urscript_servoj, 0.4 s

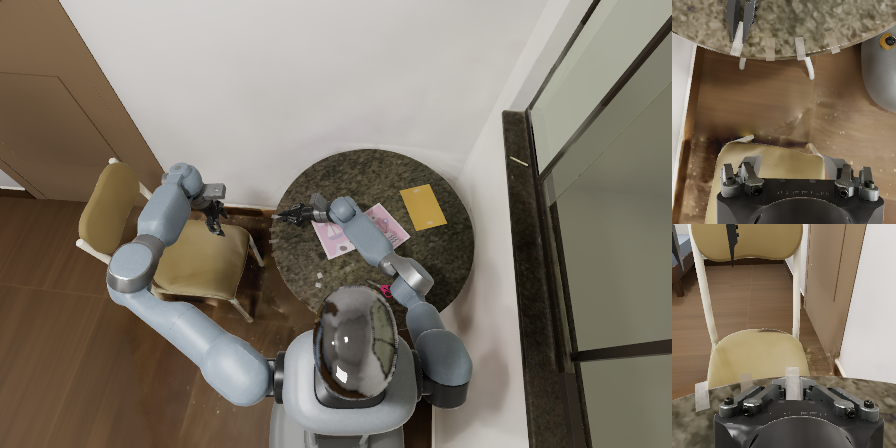R joints -8 92 -22 39 16 -11 -44, 631 222 14, 21 82 -53, 97 -25 -1, 14. L joints -40 -37 90 -63 -27 3 72, 549 401 94, 0 -17 -99, -100 1 0, 69. Camera -109 46 1370, 46 -3 -89, -2 -100 2
servoj([-0.1467, 1.5993, -0.3867, 0.6723, 0.2766, -0.1982, -0.7624]) # right
rq_move(219) # right
servoj([-0.7029, -0.6455, 1.5680, -1.0985, -0.4654, 0.0496, 1.2564]) # left
rq_move(85) # left

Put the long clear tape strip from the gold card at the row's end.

servoj([-0.1354, 1.6014, -0.4273, 0.6467, 0.3180, -0.1731, -0.7493]) # right
rq_move(255) # right
rq_move(82) # left
